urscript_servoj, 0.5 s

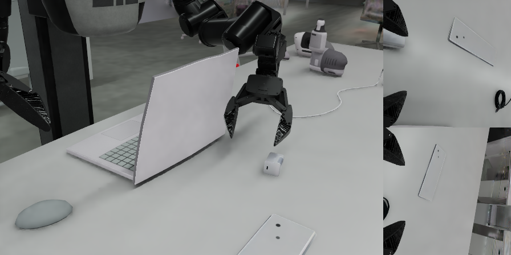R joints 4 -7 -46 -130 31 48 92, 380 -434 231, 76 32 -57, 39 -92 0, 92. L joints -12 22 -25 -104 -16 40 -62, 439 36 65, 20 -68 -70, -96 -28 0, 92. Camera 753 -629 443, -53 73 -43, 80 60 3
servoj([0.0617, -0.1141, -0.8046, -2.2749, 0.5449, 0.8308, 1.6144]) # right
rq_move(0) # right
servoj([-0.2144, 0.3927, -0.4356, -1.8230, -0.2806, 0.7013, -1.0886]) # left
rq_move(0) # left

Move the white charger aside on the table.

servoj([-0.2964, 0.4034, -0.4357, -1.6544, -0.2510, 0.5730, -1.1205]) # left
